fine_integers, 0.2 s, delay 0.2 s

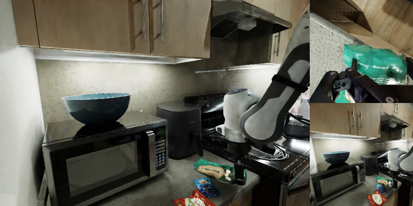R 421 -78 83, -2 -15 -99, -43 89 -13, 76. Camera 167 500 468, 81 -57 -15, -58 -81 -3
42077,-7836,8300,6842,-30024,2208,7593

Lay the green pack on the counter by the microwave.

41503,-7794,9083,6802,-29976,2050,3567
